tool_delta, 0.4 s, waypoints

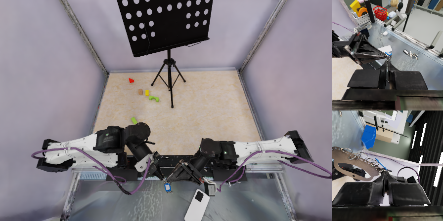R -1 567 15, -68 7 -73, 14 -97 -22, 3. L -41 562 26, 61 30 -73, -77 1 -64, 2. Camera 860, -3 87 48, 100 4 0

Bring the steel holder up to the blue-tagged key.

R503510499497502498497 L501506507530502496498
